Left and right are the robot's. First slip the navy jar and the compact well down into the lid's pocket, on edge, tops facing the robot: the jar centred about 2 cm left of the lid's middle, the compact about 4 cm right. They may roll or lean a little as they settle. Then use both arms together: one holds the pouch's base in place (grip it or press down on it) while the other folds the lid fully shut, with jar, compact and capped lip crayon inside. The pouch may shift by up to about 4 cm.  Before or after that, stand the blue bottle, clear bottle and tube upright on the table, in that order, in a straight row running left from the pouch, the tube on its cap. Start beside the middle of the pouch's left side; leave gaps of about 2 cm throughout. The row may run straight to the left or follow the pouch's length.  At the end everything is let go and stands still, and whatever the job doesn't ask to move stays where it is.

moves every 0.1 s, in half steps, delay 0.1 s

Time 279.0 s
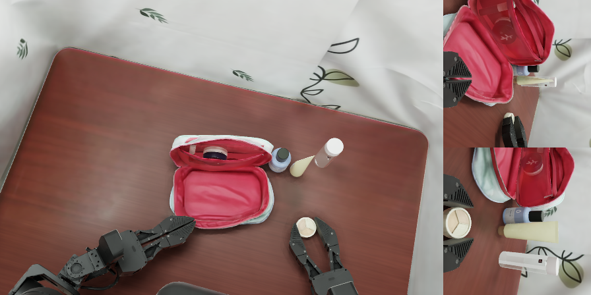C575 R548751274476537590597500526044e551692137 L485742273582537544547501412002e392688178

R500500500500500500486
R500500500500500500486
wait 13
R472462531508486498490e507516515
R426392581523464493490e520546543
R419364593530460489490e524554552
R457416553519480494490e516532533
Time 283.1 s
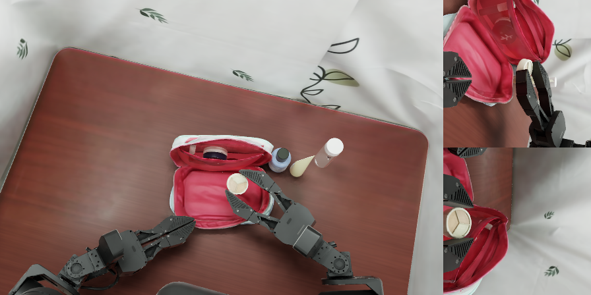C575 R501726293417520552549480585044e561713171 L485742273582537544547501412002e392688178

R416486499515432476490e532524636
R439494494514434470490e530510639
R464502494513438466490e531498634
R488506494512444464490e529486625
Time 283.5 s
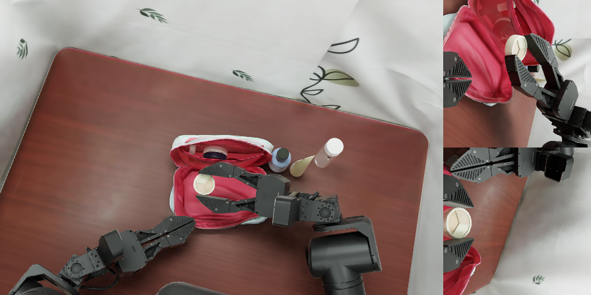C575 R488726290407535511499468595044e566716196 L485742273582537544547501412002e392688178

R508510498510450463490e526478613
R521510503506460466490e523474597
R528506506505468470490e520472577
R526504506505478476490e515476556
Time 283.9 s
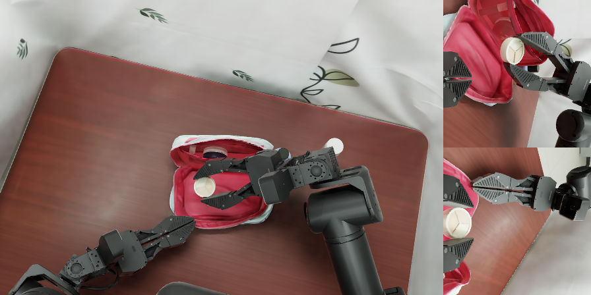C575 R491729289418556486463468587044e571713215 L485742273582537544547501412002e392688178

R518502506503488485490e508486535
R507502503501494494490e503494514
hold
hold
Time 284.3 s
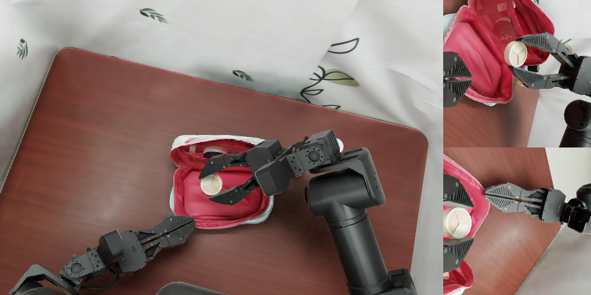C575 R493729290423561482456470585044e572710221 L485742273582537544547501412002e392688178

hold
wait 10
R498498500501498498490e501498504
R490492502508494492490e504492518
R479484507519486485490e506482536
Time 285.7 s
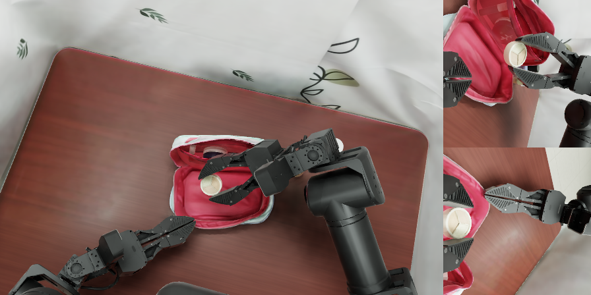C575 R492729290425563481454469583044e573709224 L485742273582537544547501412002e392688178

R471476509528476477490e511468555
R469472509536470469490e514456571
R472474511543468463490e516444578
R480478511548464458490e518432580
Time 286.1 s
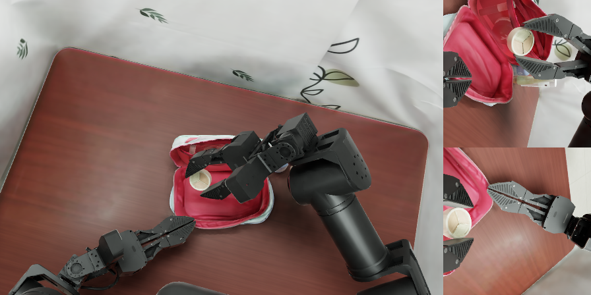C575 R486724291442580486433464565044e574701235 L485742273582537544547501412002e392688178

R491484512551462453490e519420582
R506488517552464451490e518410578
R524492523554466449490e519404572
R538494530551468447490e519398563
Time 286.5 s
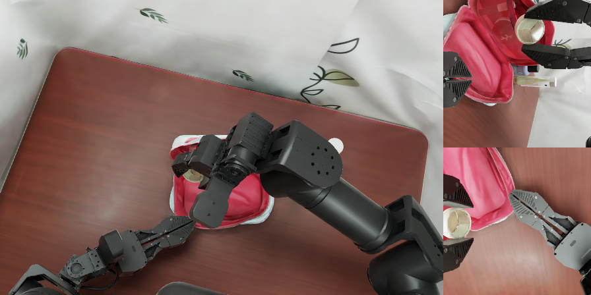C575 R486722295474596507410473533044e577685250 L485742273582537544547501412002e392688178

R551496533547470446490e516394554
R562494539544474449490e516398543
R569490542541478454490e515406531
R567486540536482459490e513416522
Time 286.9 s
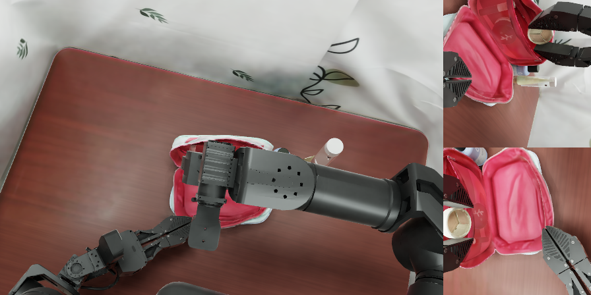C575 R495721301501595532401496513044e580669259 L485742273582537544547501412002e392688178

R559486534527486467490e511428514
R549488526519490475490e508446508
R532490515513494485490e505468503
R514496507504498493490e502486501
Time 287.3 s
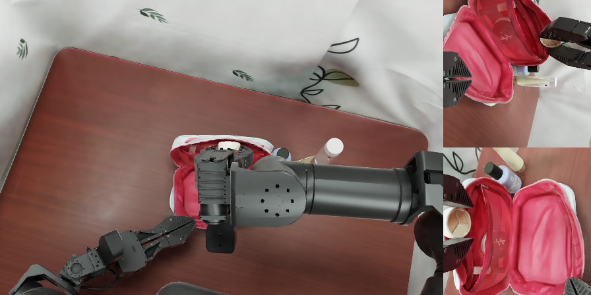C575 R506719307516586548401515505044e582656262 L485742273582537544547501412002e392688178

R504498501
hold
hold
hold
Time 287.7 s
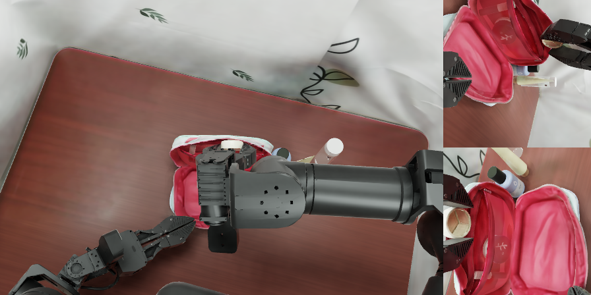C575 R507719307518585549402517505044e582655262 L485742273582537544547501412002e392688178

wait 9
R500510510504500501490
R503520520508500500490
R504530516e497482505
R504530507e494474508
R508522506496502499490
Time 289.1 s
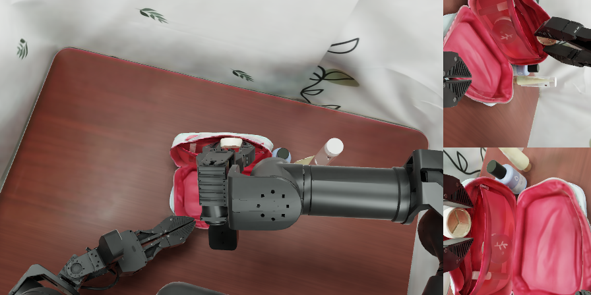C575 R507723310517584552402517505044e581653262 L485742273582537544547501412002e392688178

R509522504489502498490
R509522504484500500490e495476505
R509520502482500502490e495470505
R513516505484502500490
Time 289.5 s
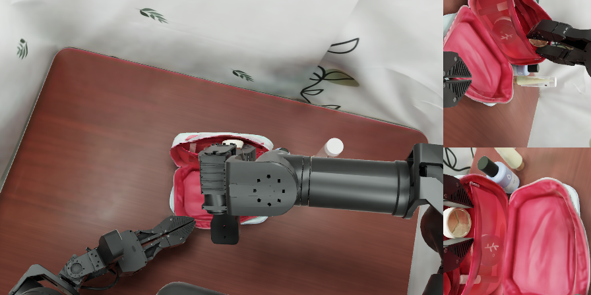C575 R508727310517588544401517504044e581650263 L485742273582537544547501412002e392688178

R511520504482502500490
R509522502484500500490
R507520503485500499490
R504520499486502501490
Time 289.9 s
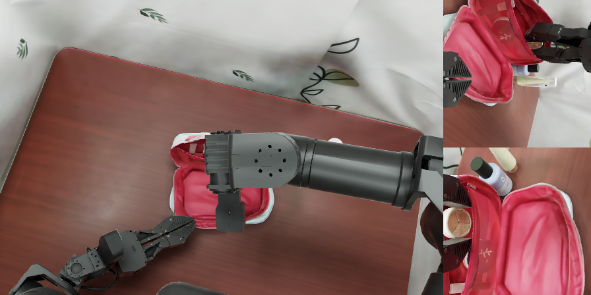C575 R510731310517593533402517502044e579648264 L485742273582537544547501412002e392688178

R504522499486502501490e487492507
R502516500492500500514e491492504
R503504503498500499506
hold
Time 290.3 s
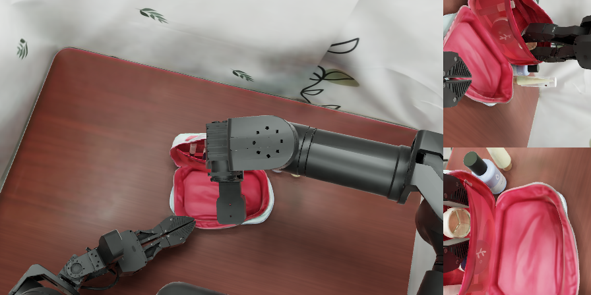C575 R510734310517595526401517500050e577648265 L485742273582537544547501412002e392688178

L500504498
L500504498
hold
R500488498 L500502498
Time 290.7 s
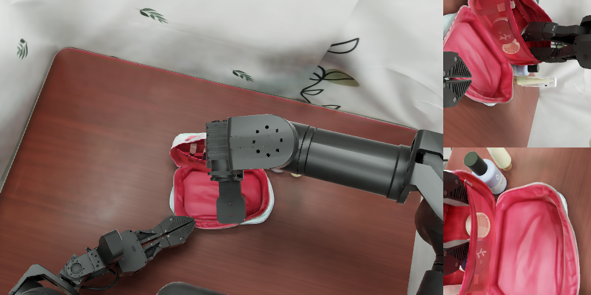C575 R510734310517595525401517501050e577647265 L485742273582537544547501412002e392688178

R498474492 L500502498
R491452488 L500504498
R488438482 L500504498
R483420471 L500504498
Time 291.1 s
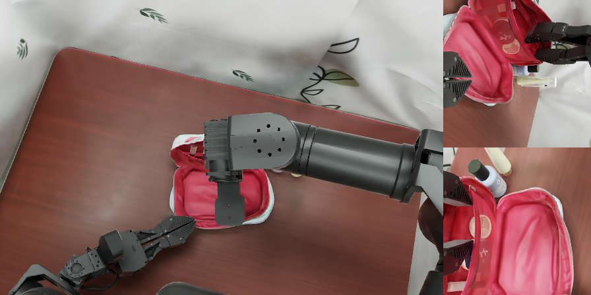C575 R509727307518595525402518501050e578643264 L485742273582537544548501412002e392688178

R481410461e507434494 L500504498
R486442476e501448496 L500504498
R498478499 L500504498
L500504498
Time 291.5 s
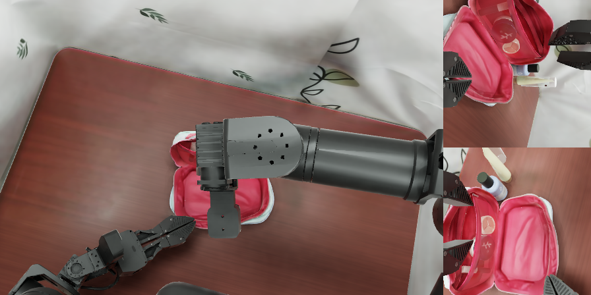C575 R507715302517595525402517501050e578636264 L485742273582537544548501412002e392688178

L500504498
L500504498
L500504498
L500504498
L500504498
L500502498
L500504498
L500504498
L500504498
L500504498
R495488522496500501482 L500504498
R491474543493500504482 L500504498
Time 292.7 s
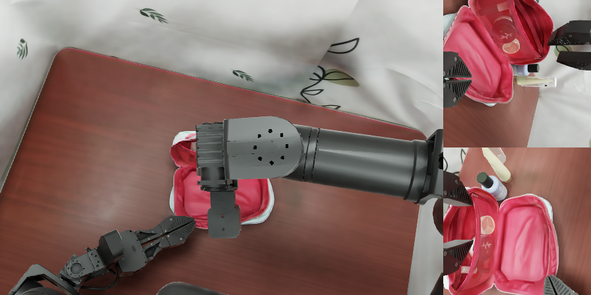C575 R507715303517596524402517500046e577635264 L485742273582537544548501412002e392688178

R487464558493502506466 L500504498
R487466558493502504475e459472509 L500504498
R487474560495502503476e451474511 L500504498
R493480567496500501487 L500504498
